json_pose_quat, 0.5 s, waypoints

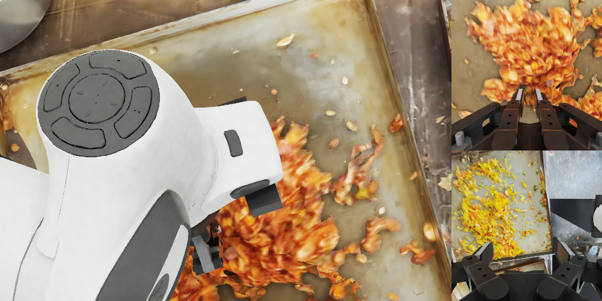R 332 -285 324, 0 0 -100, -100 3 0, 85. L 406 171 60, -3 1 -100, -94 -33 2, 15. Camera 284 34 754, 26 16 -95, 4 -99 -16
{"right": {"position": [0.332, -0.285, 0.324], "rotation": [0.000, 0.696, -0.718, 0.002], "gripper": 0.085}, "left": {"position": [0.406, 0.171, 0.060], "rotation": [0.005, 0.816, -0.578, -0.012], "gripper": 0.015}}

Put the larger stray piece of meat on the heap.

{"left": {"position": [0.374, 0.174, 0.048], "rotation": [0.003, 0.815, -0.579, -0.002], "gripper": 0.016}}
